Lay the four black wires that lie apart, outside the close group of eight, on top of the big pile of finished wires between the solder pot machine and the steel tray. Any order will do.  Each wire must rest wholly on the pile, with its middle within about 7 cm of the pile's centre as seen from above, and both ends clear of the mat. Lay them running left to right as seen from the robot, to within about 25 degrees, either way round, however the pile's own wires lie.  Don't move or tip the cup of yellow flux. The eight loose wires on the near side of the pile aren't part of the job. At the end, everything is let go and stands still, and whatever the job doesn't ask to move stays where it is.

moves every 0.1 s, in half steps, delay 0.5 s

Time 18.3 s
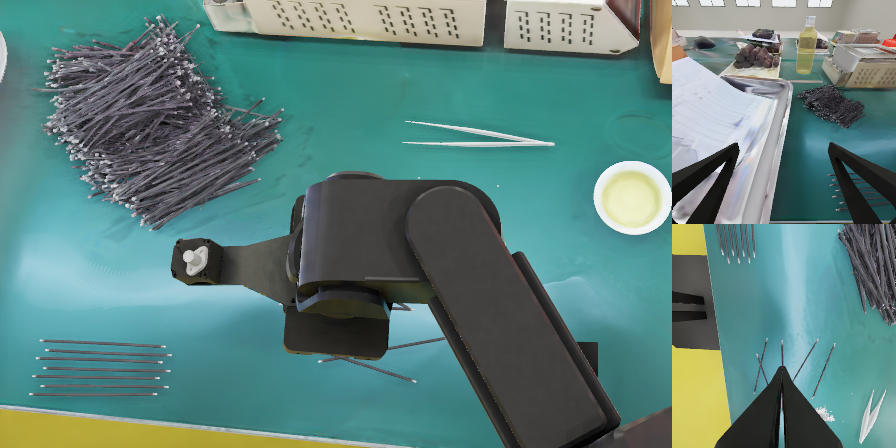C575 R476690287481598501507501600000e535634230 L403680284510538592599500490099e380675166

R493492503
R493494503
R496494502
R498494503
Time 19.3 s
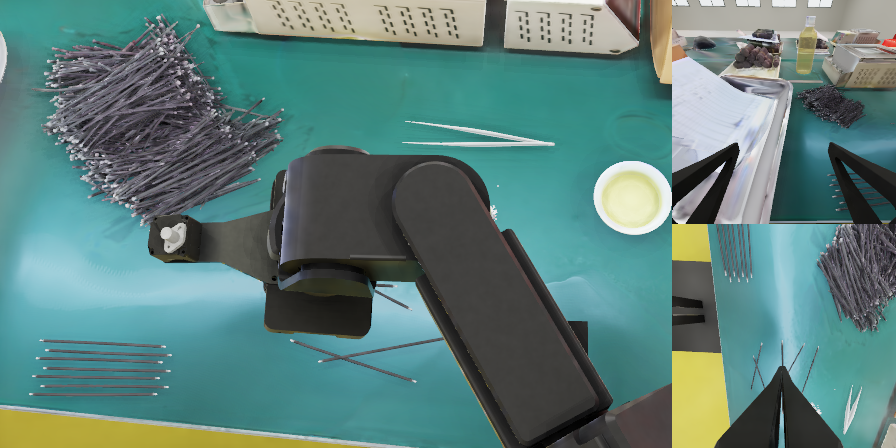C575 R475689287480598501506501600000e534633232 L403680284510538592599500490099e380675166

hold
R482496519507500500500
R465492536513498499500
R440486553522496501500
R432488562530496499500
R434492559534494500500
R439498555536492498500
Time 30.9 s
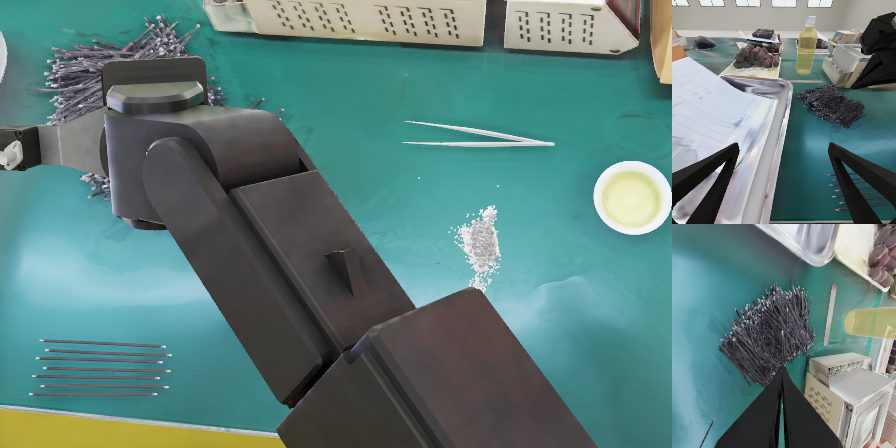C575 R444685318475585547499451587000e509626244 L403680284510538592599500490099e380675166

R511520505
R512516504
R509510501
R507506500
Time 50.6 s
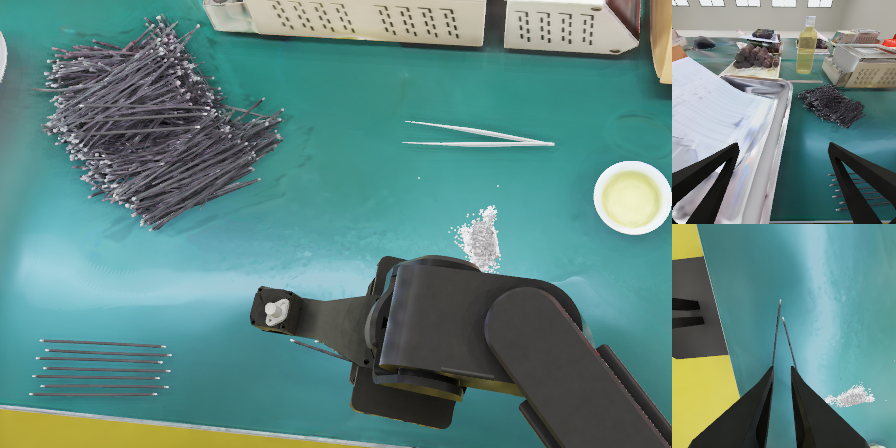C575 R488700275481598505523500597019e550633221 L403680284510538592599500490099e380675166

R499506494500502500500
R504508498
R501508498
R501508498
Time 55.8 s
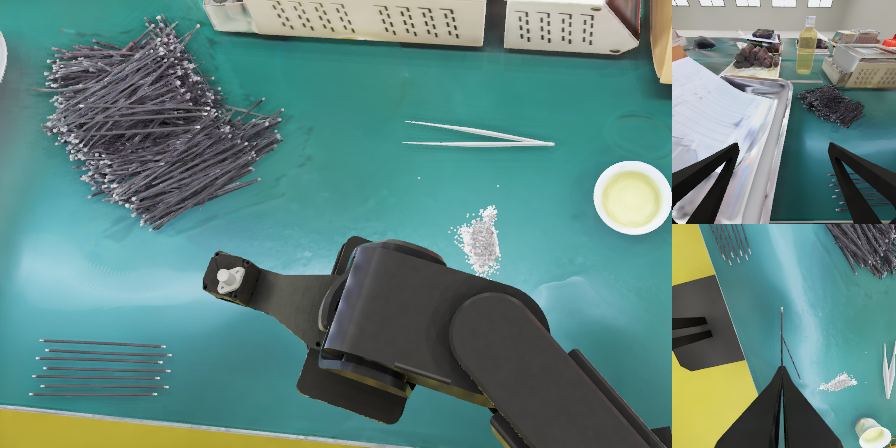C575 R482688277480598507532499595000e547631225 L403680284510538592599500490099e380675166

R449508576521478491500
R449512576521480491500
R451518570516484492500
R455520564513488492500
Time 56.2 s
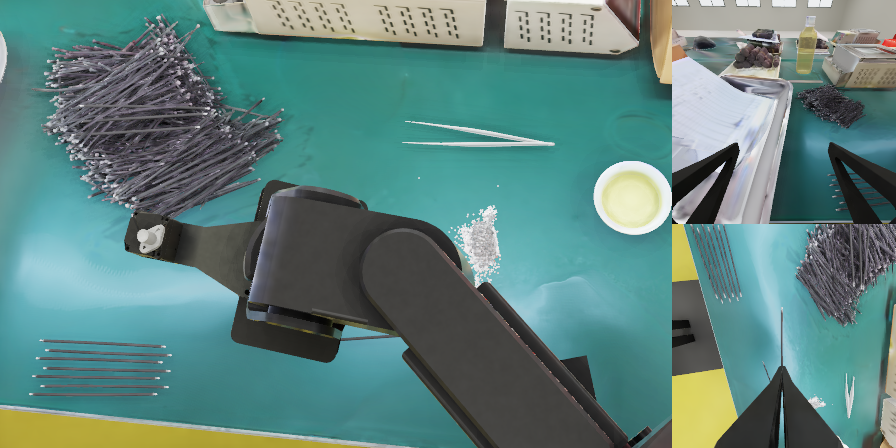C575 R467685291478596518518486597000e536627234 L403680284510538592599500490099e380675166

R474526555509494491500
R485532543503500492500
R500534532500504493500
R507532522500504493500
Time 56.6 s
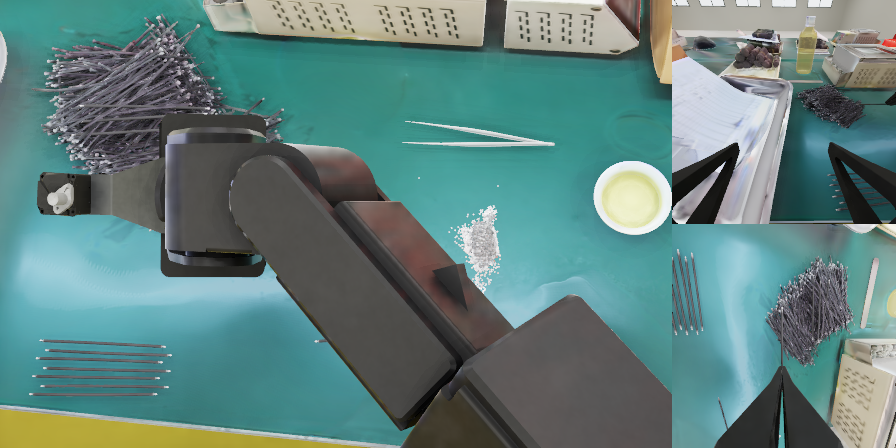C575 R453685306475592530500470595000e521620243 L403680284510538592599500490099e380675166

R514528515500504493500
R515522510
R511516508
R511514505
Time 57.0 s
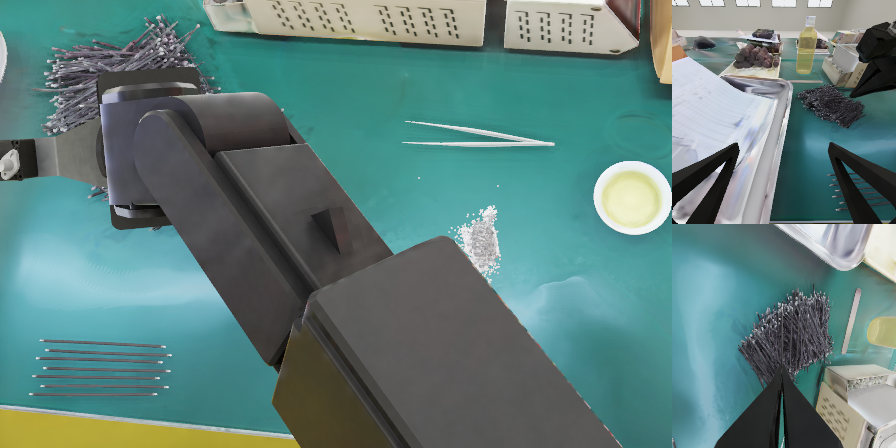C575 R445690315475591532496465594000e505615248 L403680284510538592599500490099e380675166

R509510504
R509506501
R509506501
R506504502
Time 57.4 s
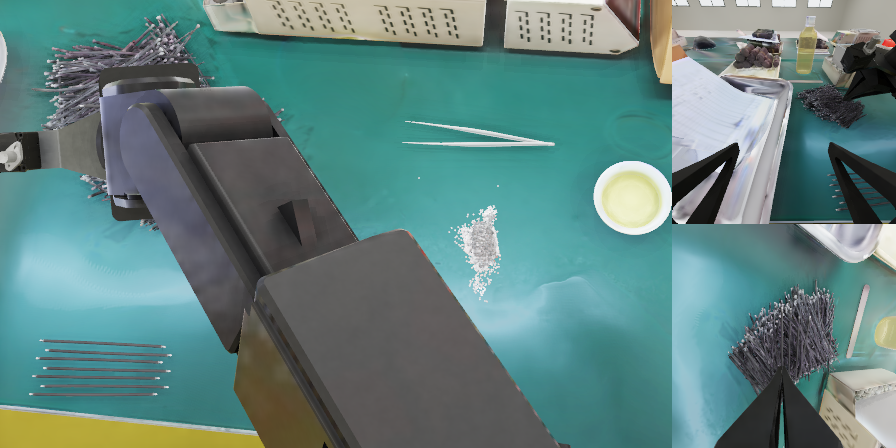C575 R445693316477592532496466594000e501615249 L403680284510538592599500490099e380675166

R507504500
R504504501
R503504500
R503504500
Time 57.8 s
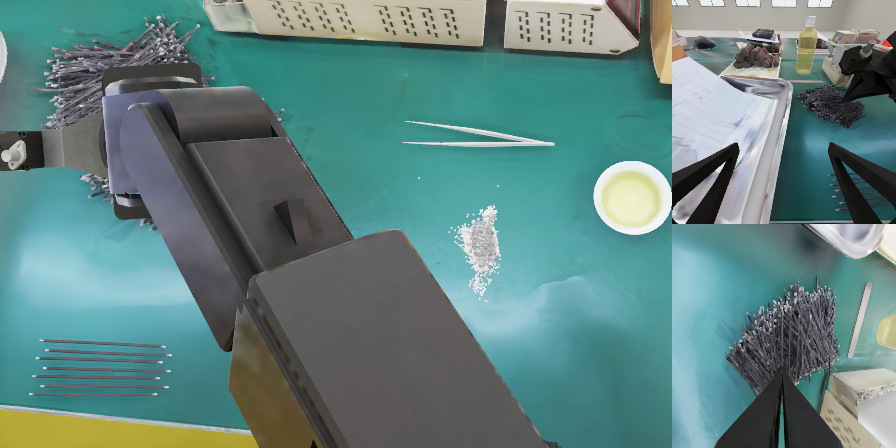C575 R445693316477592532497466594000e500615249 L403680284510538592599500490099e380675166

hold
hold
R502496497500500500524
R505490493500500500524
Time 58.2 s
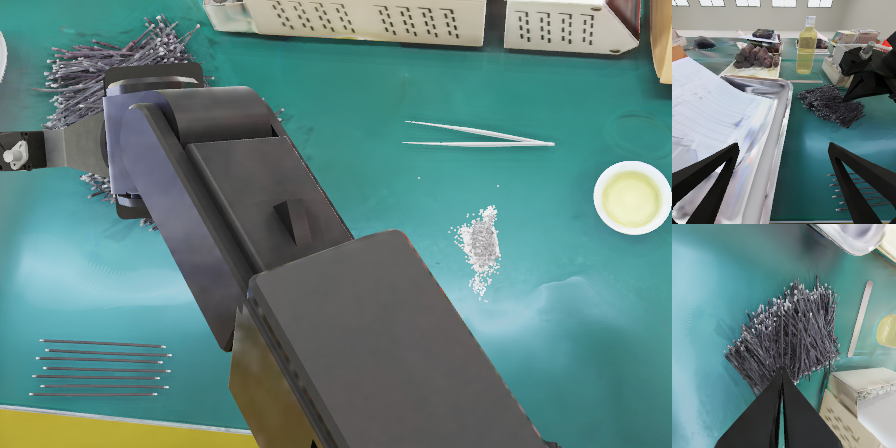C575 R446694317478592533496466594000e500615249 L403680284510538592599500490099e380675166

R513468482499498504515
R528450474
R570438456
R582436435
R568452431501496506500
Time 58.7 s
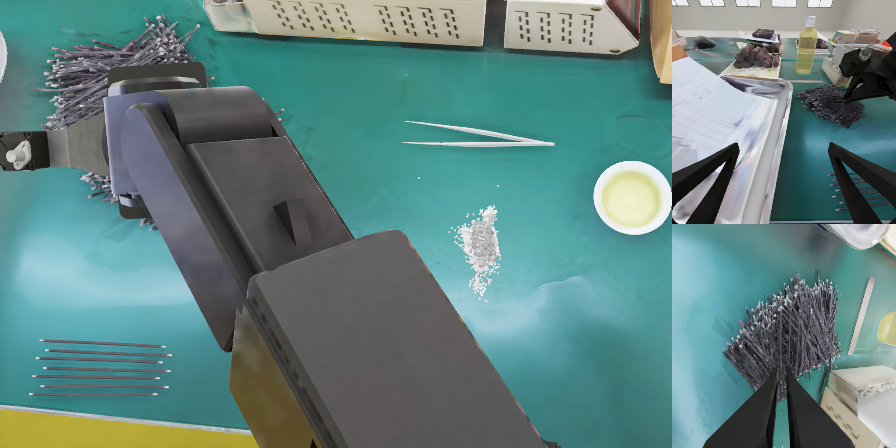C575 R446693316480592533495465594021e503615248 L403680284510538592599500490099e380675166

R547468440501496506500
R528480456498496506500
R523486467
R524496483
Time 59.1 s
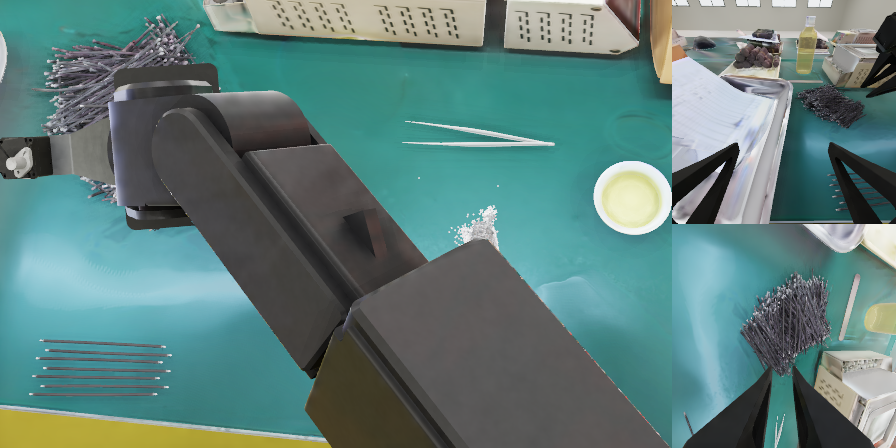C575 R456681309481592534497465594023e518616246 L403680284510538592599500490099e380675166

R518504488
R510506492
R510504492
R510504492
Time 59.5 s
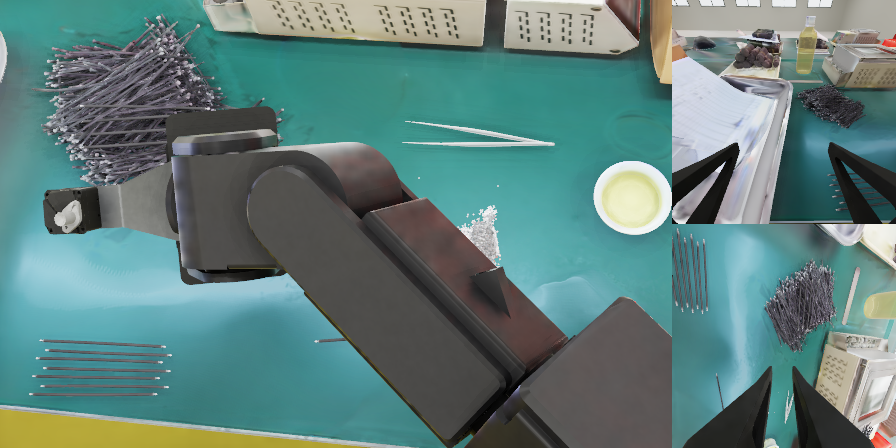C575 R462676301478592534495464593023e532618241 L403680284510538592599500490099e380675166

R509504494
R512504496
R508502499
R504500498
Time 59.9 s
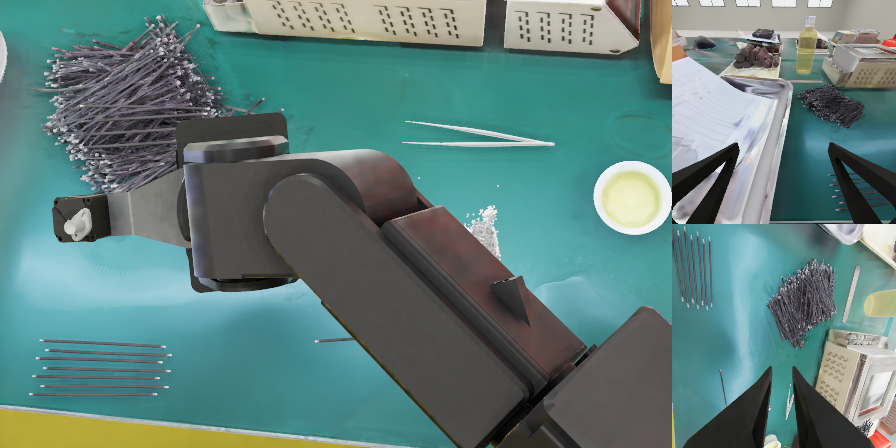C575 R463676301478592534495464593023e534618240 L403680284510538592599500490099e380675166

hold
hold
hold
hold
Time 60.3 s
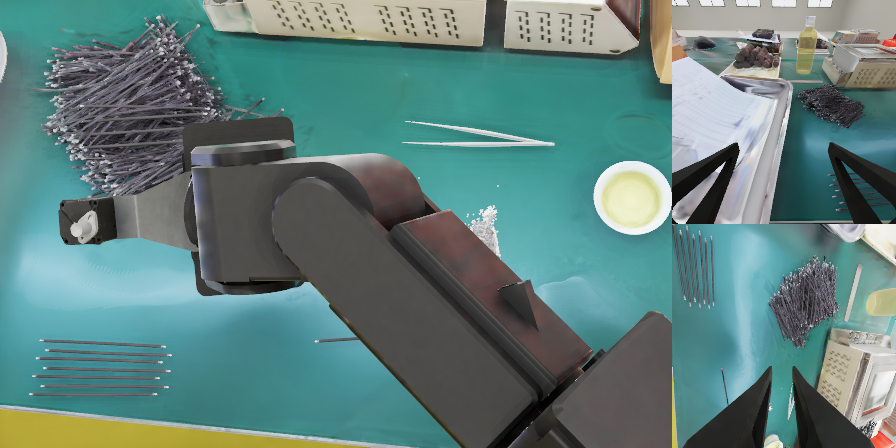C575 R464676300478592533496465594023e535618239 L403680284510538592599500490099e380675166

hold
hold
hold
hold
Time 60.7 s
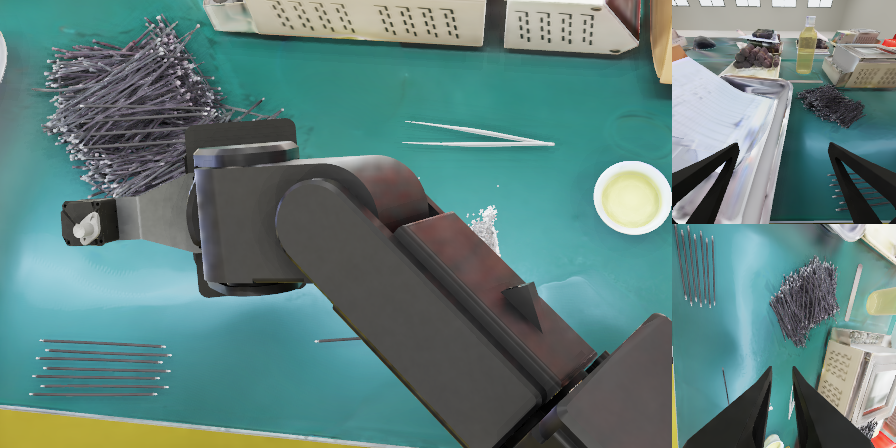C575 R464676300478592533496465594023e535618239 L403680284510538592599500490099e380675166

hold
hold
hold
hold
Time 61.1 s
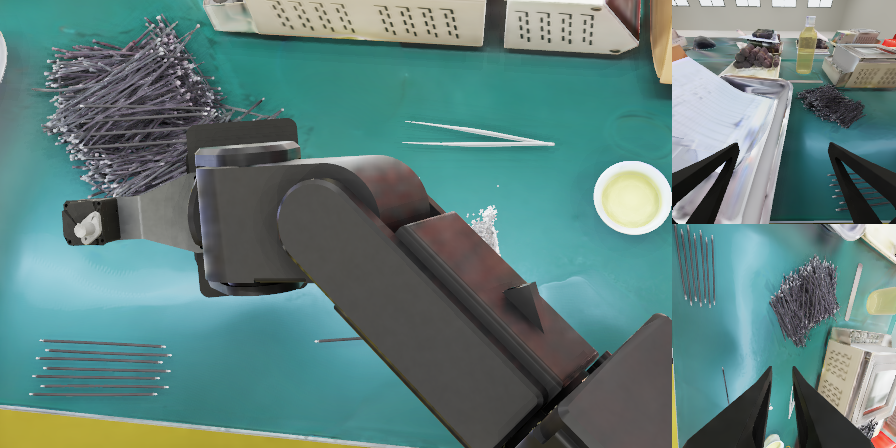C575 R464676300478592533496465594023e535618239 L403680284510538592599500490099e380675166

hold
hold
hold
hold
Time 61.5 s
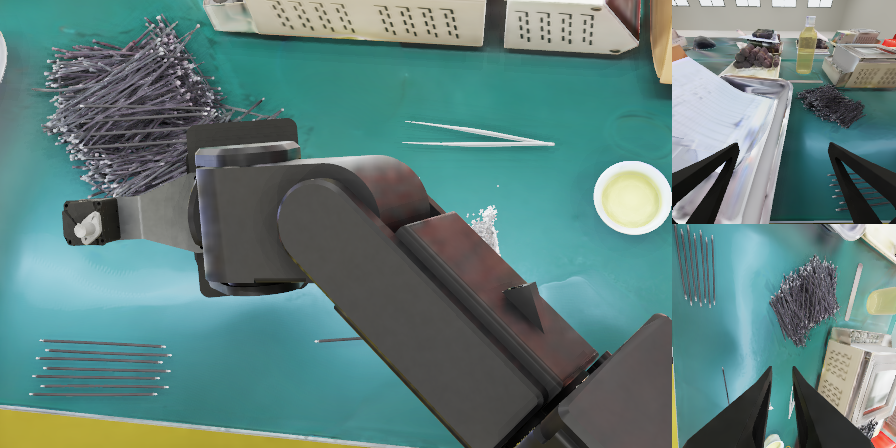C575 R464676300478592533496465594023e535618239 L403680284510538592599500490099e380675166

done
